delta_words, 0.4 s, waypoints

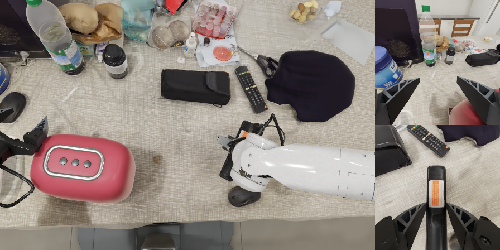R 225 769 162, 15 94 32, 90 0 -44, 41. L -307 635 200, 22 57 79, 97 -3 -24, 90. Camera 847, 9 95 29, 100 -10 0

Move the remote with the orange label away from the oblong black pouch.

R right 145 near 55 tipaway 0 close 41
